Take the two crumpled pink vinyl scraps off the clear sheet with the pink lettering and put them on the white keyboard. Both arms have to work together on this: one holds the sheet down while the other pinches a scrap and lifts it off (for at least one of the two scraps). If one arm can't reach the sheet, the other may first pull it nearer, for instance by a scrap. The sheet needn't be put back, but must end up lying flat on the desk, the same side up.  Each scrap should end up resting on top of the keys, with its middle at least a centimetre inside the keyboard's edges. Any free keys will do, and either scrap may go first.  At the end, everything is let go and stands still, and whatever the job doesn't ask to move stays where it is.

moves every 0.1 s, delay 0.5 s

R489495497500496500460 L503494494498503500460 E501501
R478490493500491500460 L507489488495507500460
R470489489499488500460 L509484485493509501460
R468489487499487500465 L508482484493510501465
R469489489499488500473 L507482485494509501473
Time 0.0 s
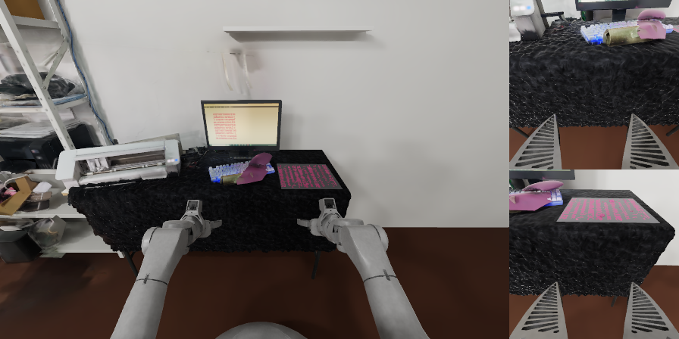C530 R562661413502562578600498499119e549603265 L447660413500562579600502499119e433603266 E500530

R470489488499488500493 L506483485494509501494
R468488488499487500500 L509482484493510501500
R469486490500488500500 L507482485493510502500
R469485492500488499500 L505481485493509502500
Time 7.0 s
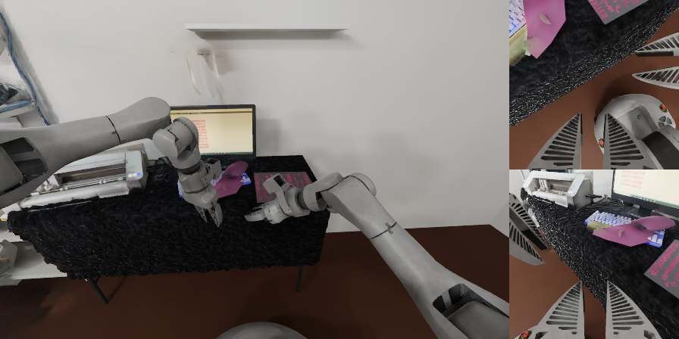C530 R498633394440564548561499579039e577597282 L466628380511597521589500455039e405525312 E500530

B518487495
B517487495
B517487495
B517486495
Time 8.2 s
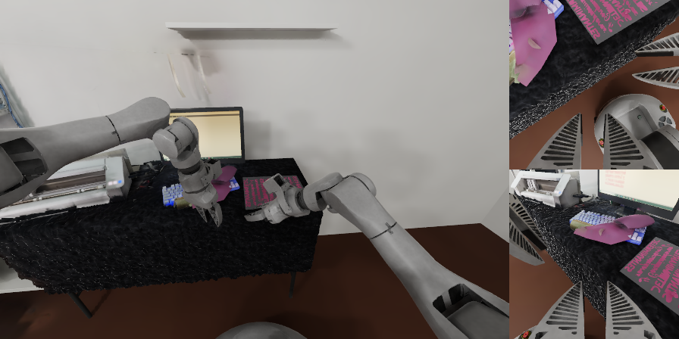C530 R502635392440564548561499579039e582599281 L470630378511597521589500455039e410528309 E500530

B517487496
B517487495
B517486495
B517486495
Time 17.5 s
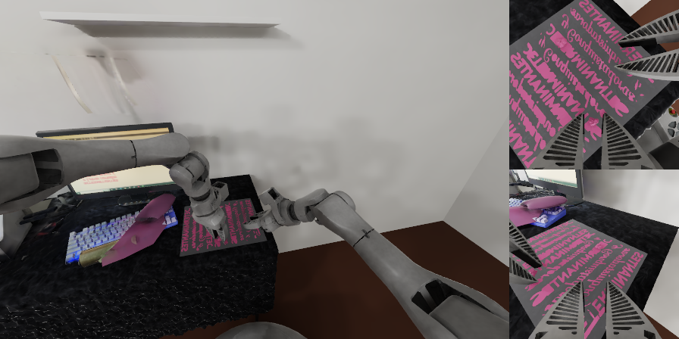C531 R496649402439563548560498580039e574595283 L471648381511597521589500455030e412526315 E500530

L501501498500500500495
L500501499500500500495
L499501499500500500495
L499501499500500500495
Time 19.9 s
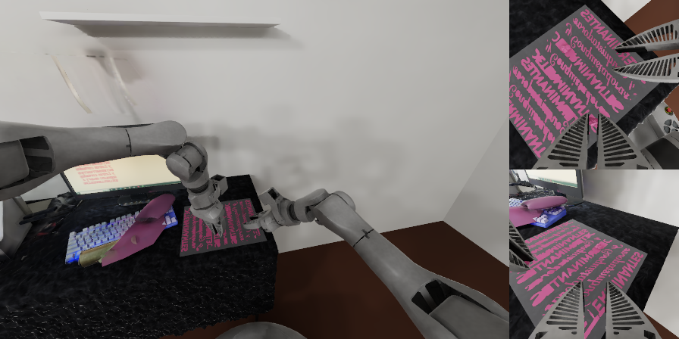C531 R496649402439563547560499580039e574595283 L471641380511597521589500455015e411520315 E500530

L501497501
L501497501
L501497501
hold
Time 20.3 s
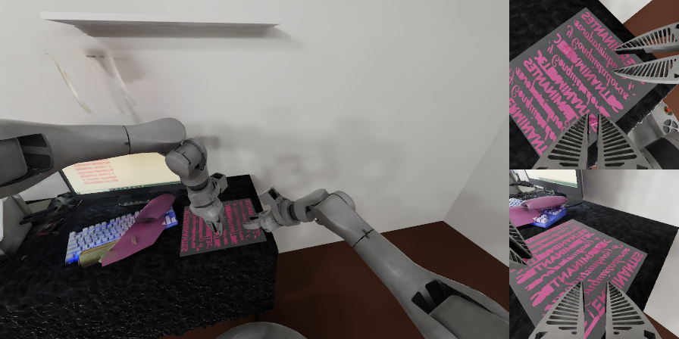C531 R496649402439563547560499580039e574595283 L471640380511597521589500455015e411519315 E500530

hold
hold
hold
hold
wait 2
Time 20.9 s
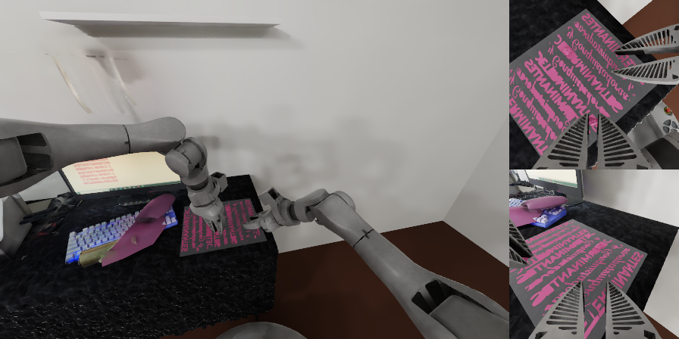C531 R496649402439563547560498580039e574595283 L471639380511597521589500455015e411519314 E500530

L496487500500499500500
L493475500500498500500
L480463504501496500500
L469458505501495500500
L463467506502494501500
L462479506502494501500
L463486504501493500500e486486484
L462492504501493499500e487488485
L462492508502493499500
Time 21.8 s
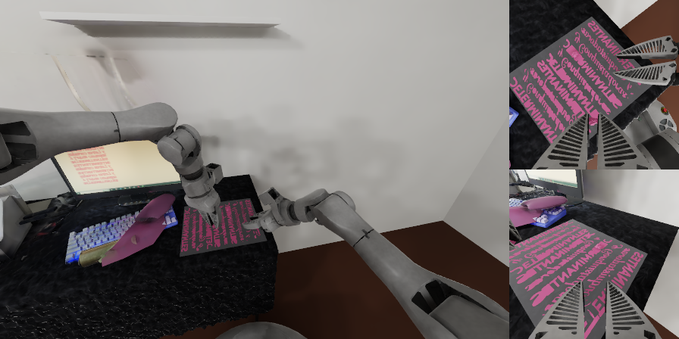C531 R496649402439563547560498580039e574595283 L467629380510597521591499458015e408514312 E500530

L460496507502493500500
L459500504501494500500
L459500503500494500500
L459501502500494500500
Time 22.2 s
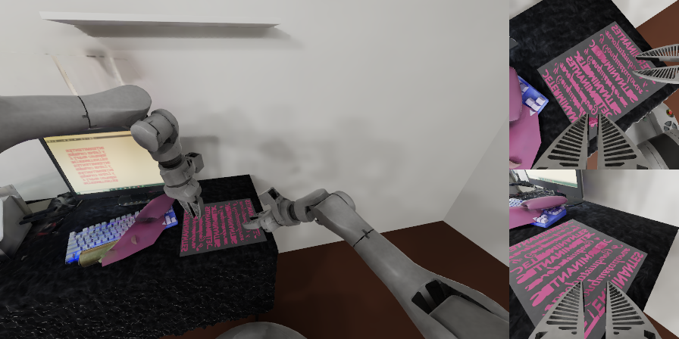C531 R496649402439563547560498580039e574595283 L452621381508597523594501465015e402509306 E500530

L475501501500496500500
L475502501500496500500
L468501502501495500500
L459501502501494500500
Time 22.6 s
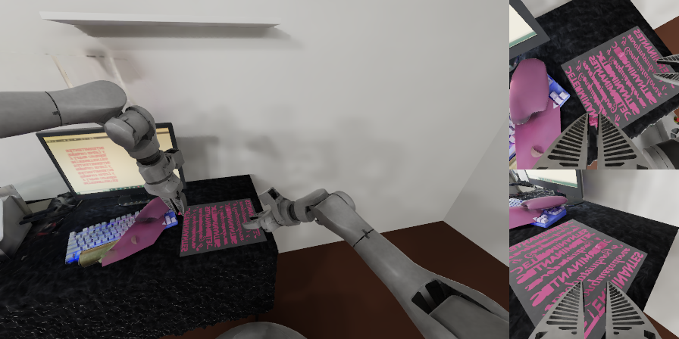C531 R496649402439563547560498580039e574595283 L436619384506597525596501474015e397508300 E500530

L474502500500496500500e497494494
L475502500500496500500e499493496
L469495509502495500500
L461496509502494500500
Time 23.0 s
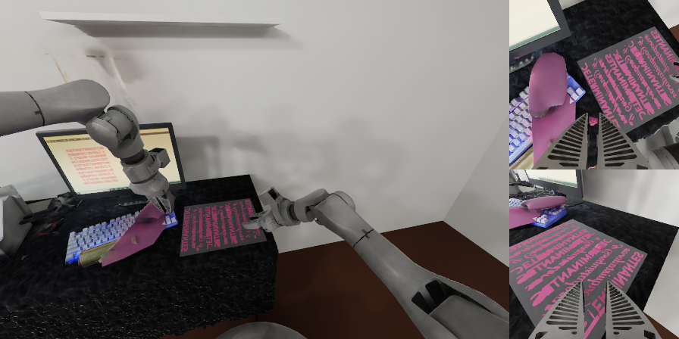C531 R496649402439563547560498580039e574595283 L425619385505596527598501479015e395508297 E500530

L475501502501496500500
L475501501501496500500
L468500502501495500500
L460500503501494500500
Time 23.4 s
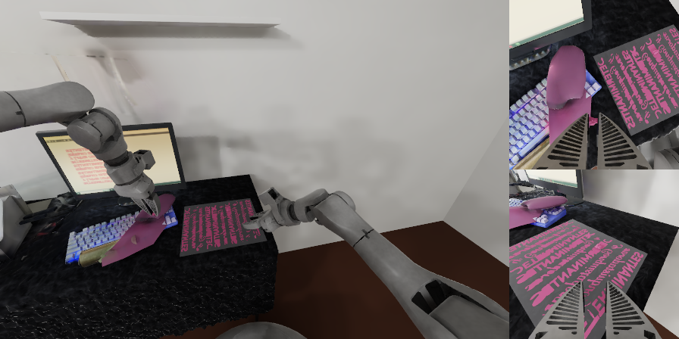C531 R496649402439563547560498580039e574595283 L414619386503596527599501484015e393507294 E500530

L475501501500496499500e501495500
L475503500500496499500e502494501
L469498508502495500500
L462498509502494501500
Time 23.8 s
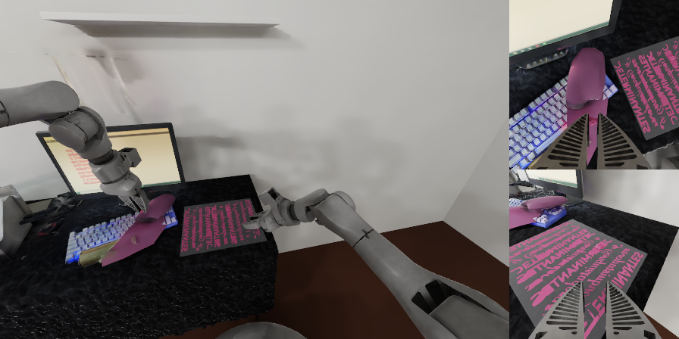C531 R496649402439563547560498580039e574595283 L404619387502596528599501489015e392506292 E500530

L463507506502494500500
L464514505502494500500
L464518503501495500500
L473524502500496500500
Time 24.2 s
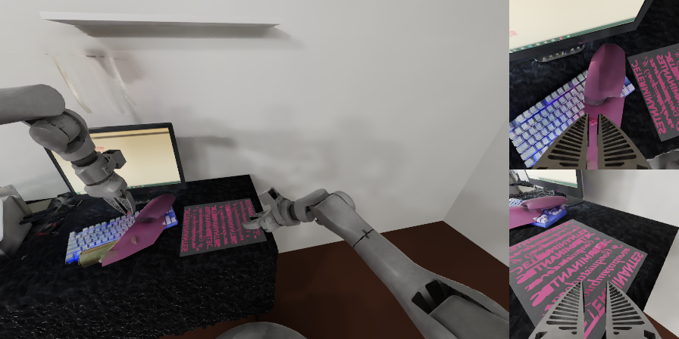C531 R496649402439563547560498580039e574595283 L393620386501596528600500495015e392506292 E500530

L484527502
L489526501500498501500
L491521500
L494513500
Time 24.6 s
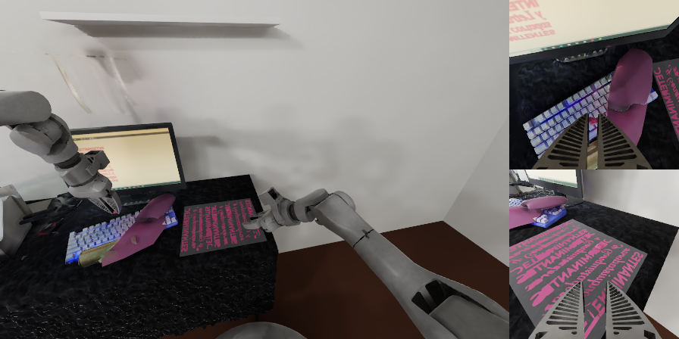C531 R496649402439563547560498580039e574595283 L379623388499595530600500503015e393507294 E500530

L496511500
L495511501
L495512500
L496510500501499500500
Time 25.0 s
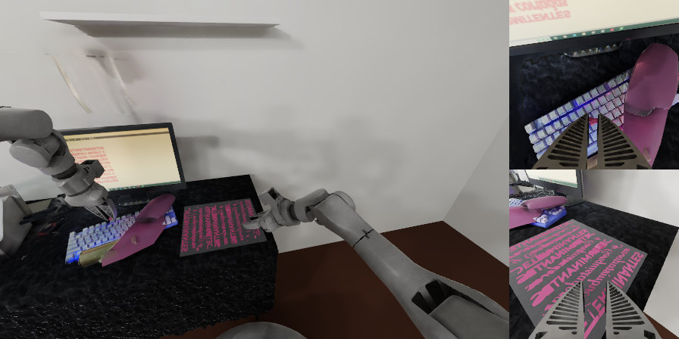C531 R496649402439563547560498580039e574595283 L372632389497595530600500507015e395511297 E500530

L496507500
L497506500
L498506501
L498507501
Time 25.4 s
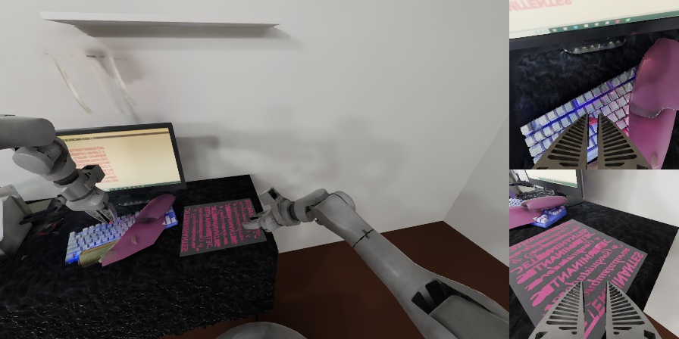C531 R496649402439563547560498580039e574595283 L372636389498595530600500507015e395513299 E500530

L498507501
L499505501
L499503501500500501517
L499502501500500501517
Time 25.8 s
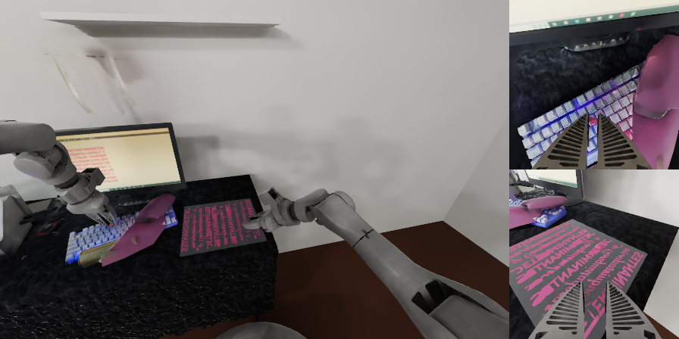C531 R496649402439563547560498580039e574595283 L371638389498595530600500508015e395514299 E500530

L499502500500500500511
hold
L498501500
hold
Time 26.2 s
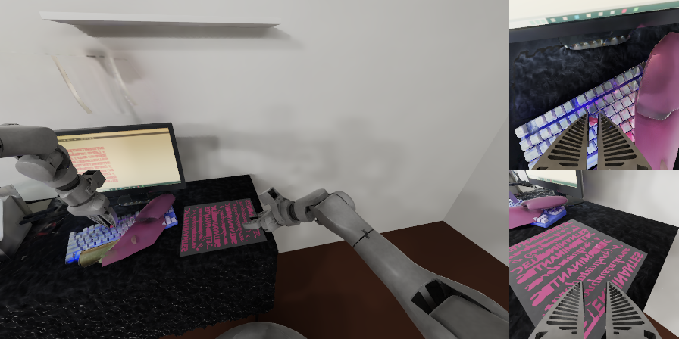C531 R496649402439563547560498580039e574595283 L371640389497595530600500508018e396515299 E500530

hold
hold
hold
hold
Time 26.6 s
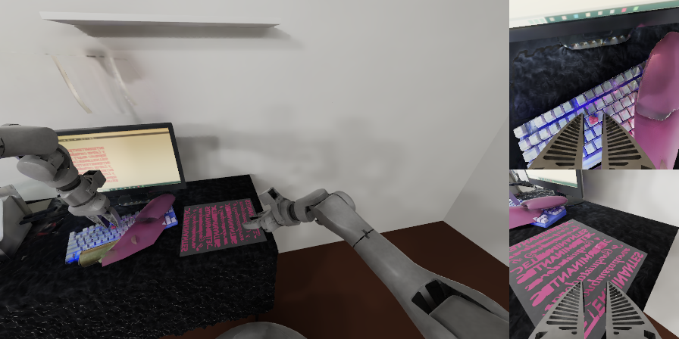C531 R496649402439563547560498580039e574595283 L371640389498595530600500508031e396515300 E500530

hold
L502487500500501500500
L504474501500502500500
L513460503500503500500
L522453505501504500500
L529462509501505499508
L533475509501506499508
L535482509501506499505
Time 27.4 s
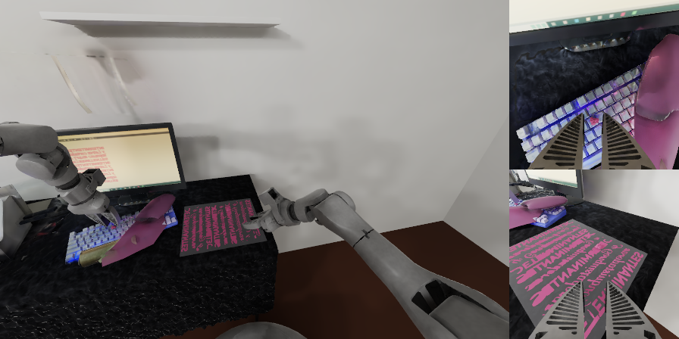C531 R496649402439563547560498580039e574595283 L371636390497595530600501506031e395513299 E500530

L537488509501506499500
L537494509500505500500
L538497509500505500500
L538499509500505500500
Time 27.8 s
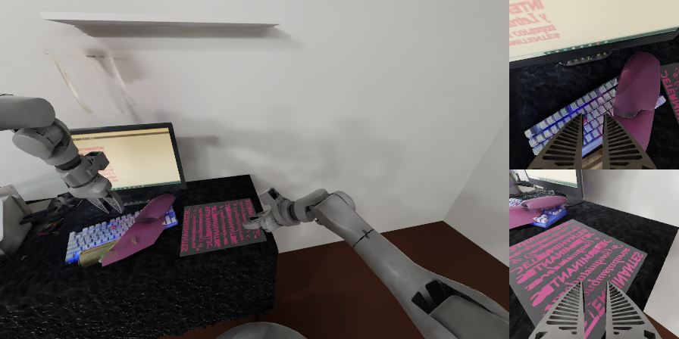C531 R496649402439563547560498580039e574595283 L381623393499595532600501500038e395507296 E500530

L538500509500505500500
L539500511500506499500
L539499512501506499500
L539499512501505500500
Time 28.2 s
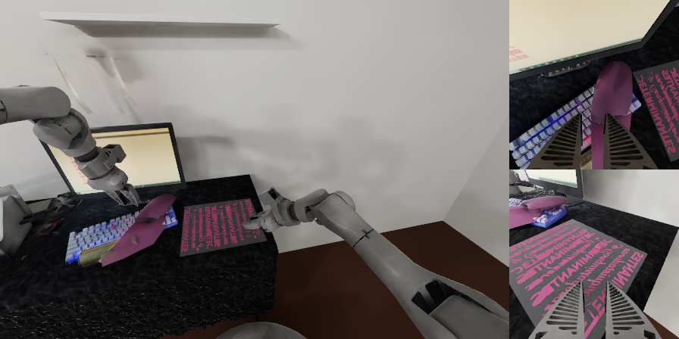C531 R496649402439563547560498580039e574595283 L393619396502594533600500494039e396505297 E500530

L539499511501505500500
L539499511500505499500
L539499511500505499500
L539499511501505500500
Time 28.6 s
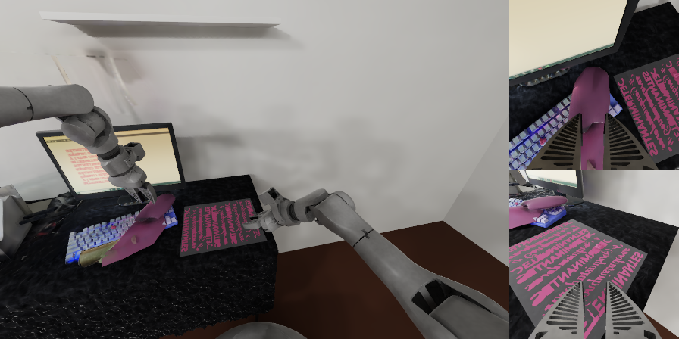C531 R496649402439563547560498580039e574595283 L407620400504594533599500487039e399505301 E500530

L539500511501505500500
L539500511501505499500
L539499511501505499500
L538499511501505500500
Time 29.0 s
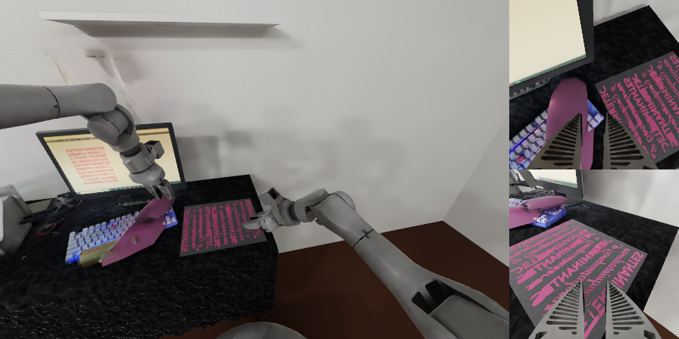C531 R496649402439563547560498580039e574595283 L423620405507594533598500479039e405505307 E500530

L539499511500505500500
L539499511500505500500
L540500510500505499500
L539502509501505499500
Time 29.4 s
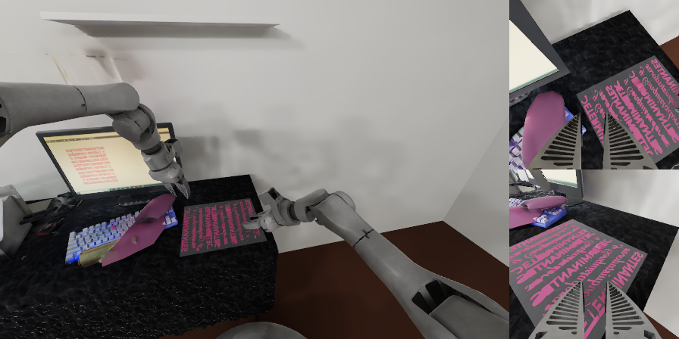C531 R496649402439563547560498580039e574595283 L435620409509594533596500474039e410505311 E500530

L538503510501505500500
L536510510501505500500e528504512
L535516510501506500500
L532518509501506500500
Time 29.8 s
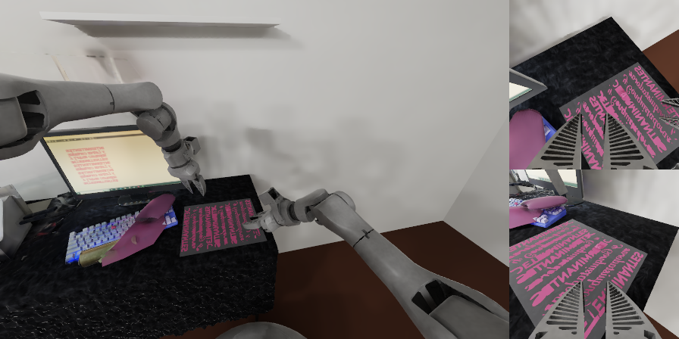C531 R496649402439563547560498580039e574595283 L452620414512594533594500467039e420506317 E500530

L525522506500504500500
L516525503
L511524501500502500500
L508520501
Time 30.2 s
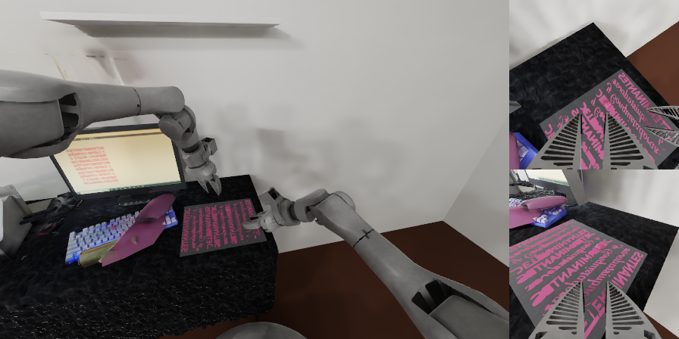C531 R496649402439563547560498580039e574595283 L464623417514593534592500461039e428507321 E500530

L506515501
L504512500
L503510499500501500500
L501509500
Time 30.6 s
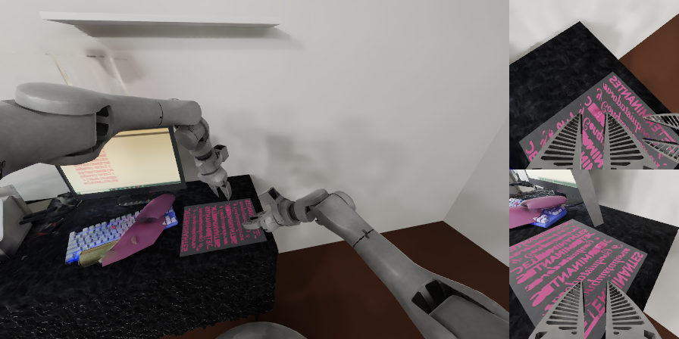C531 R496649402439563547560498580039e574595283 L472631420515593533590501457039e437512325 E500530

L501507500
L501506500
L501505500
L501506500
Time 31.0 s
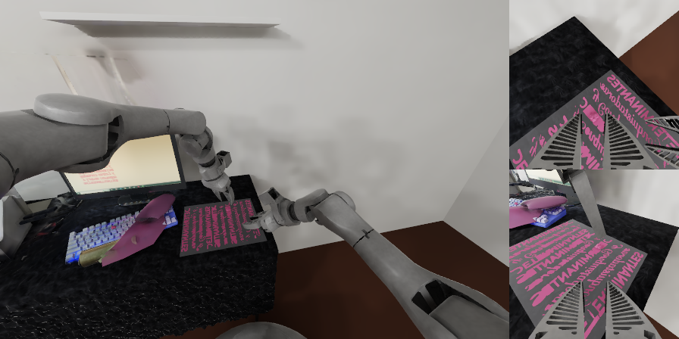C531 R496649402439563547560498580039e574595283 L474637420516593533590501456039e439516326 E500530

L501505500
L500503500
hold
hold
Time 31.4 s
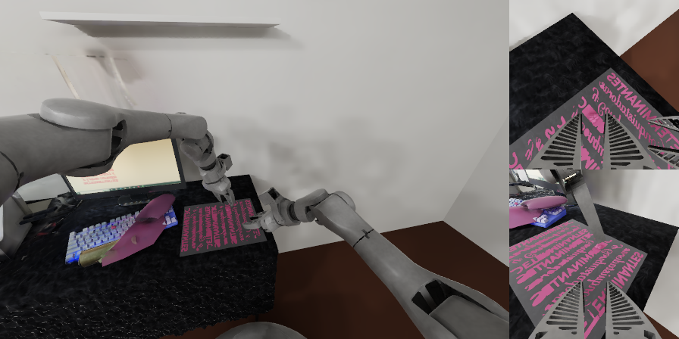C531 R496649402439563547560498580039e574595283 L474640420516593533589501455039e440517326 E500530

hold
hold
L501508501500501499500
L501516502
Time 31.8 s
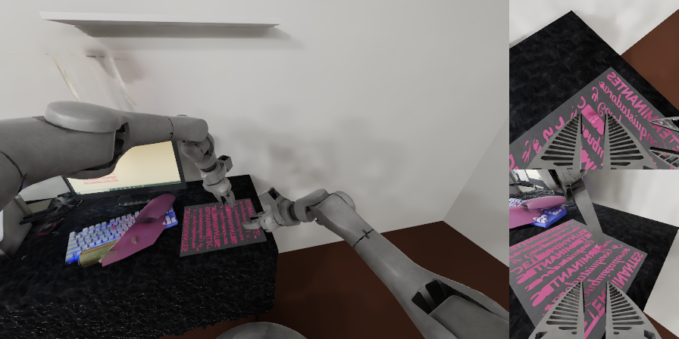C531 R496649402439563547560498580039e574595283 L474641420516593533589501455039e441518326 E500530

L501516501
L502512501
L501509500
L501509500
L500505499500501500495
L500502499500501500495
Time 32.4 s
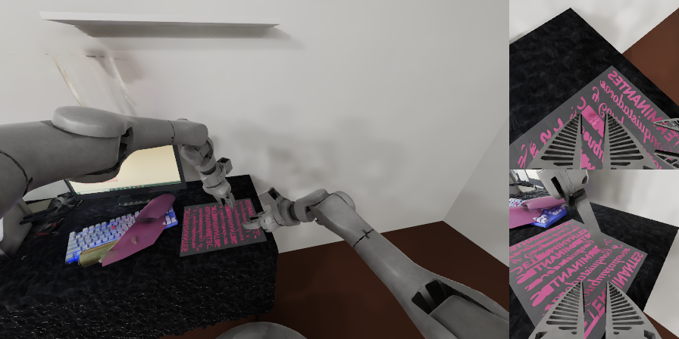C531 R496649402439563547560498580039e574595283 L474645421517593533589500454039e443521327 E500530

L500501499500500500495
L500501499500500500495
L500501499500500500495
L500501499499500500495
